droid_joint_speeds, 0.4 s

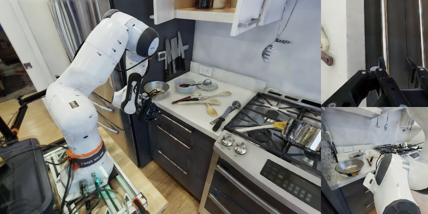R joints 0 46 31 -133 -123 111 54, 497 167 -46, 74 -36 -57, -61 -2 -79, 34. Camera -41 -505 637, 52 63 -58, 76 -64 -2

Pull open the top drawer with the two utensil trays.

[0.01, 0.00, -0.01, 0.00, -0.01, 0.00, 0.00, 0.61]
